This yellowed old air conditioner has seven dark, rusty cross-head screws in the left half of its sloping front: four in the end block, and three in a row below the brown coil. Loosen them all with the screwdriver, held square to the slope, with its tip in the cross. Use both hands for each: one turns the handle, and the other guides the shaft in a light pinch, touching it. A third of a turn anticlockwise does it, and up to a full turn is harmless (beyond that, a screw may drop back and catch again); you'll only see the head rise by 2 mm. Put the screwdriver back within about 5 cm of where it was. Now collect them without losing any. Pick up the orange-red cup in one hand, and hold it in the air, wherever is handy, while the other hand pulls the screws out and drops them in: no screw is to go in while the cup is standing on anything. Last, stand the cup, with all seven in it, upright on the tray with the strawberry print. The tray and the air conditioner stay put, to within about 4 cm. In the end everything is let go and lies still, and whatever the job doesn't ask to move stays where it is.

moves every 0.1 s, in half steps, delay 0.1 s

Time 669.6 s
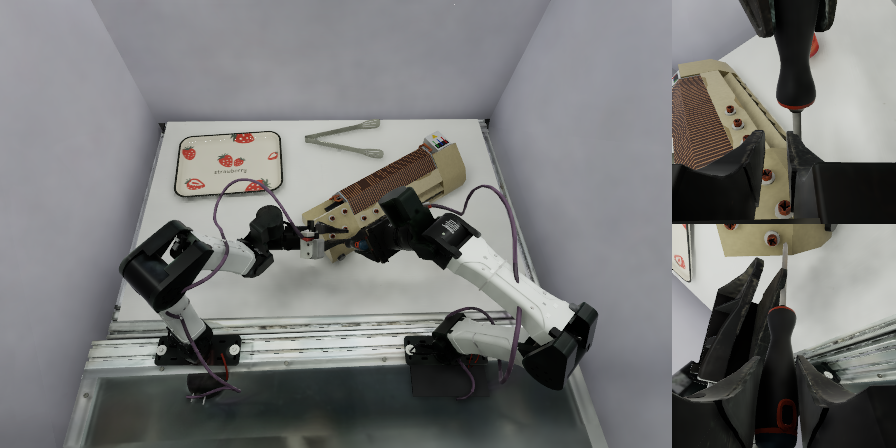C560 R517685346461581544545559432026 L513698357600504503500554416014

R497492503 L499510497
R497492503 L499508497
R497492503 L502504496
R498494504
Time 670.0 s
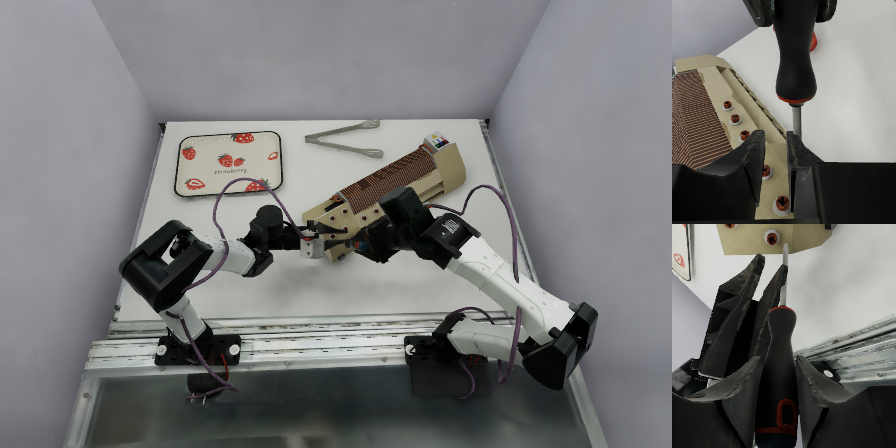C560 R516684346461581544545559432026 L513699357600506503500553415013

R498494504
R498494504
R498494504 L491500491500506500500
R498494504 L478500485500510500500
R498494504 L468500488500506500500
R500496504 L464502488
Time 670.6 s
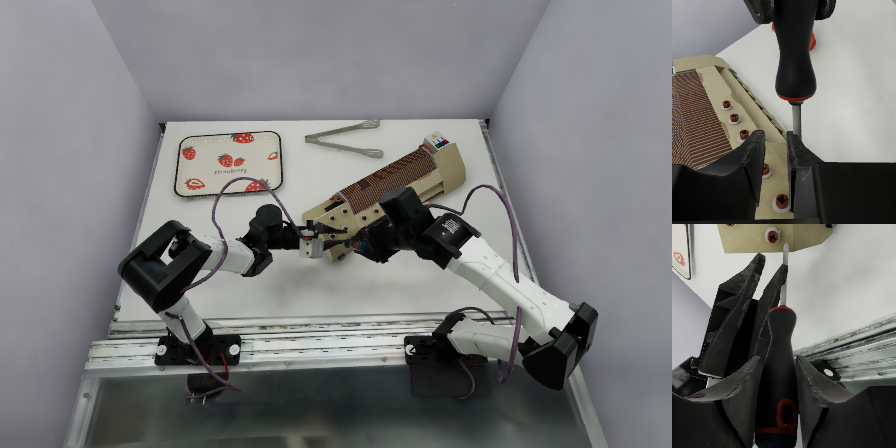C560 R516684346461581544545559432026 L513699357600506503499553415013

L474504490498502499527
R506504501 L484506491498502499527
R506506501 L492508488497502501519
R506504505 L498514481497504503500
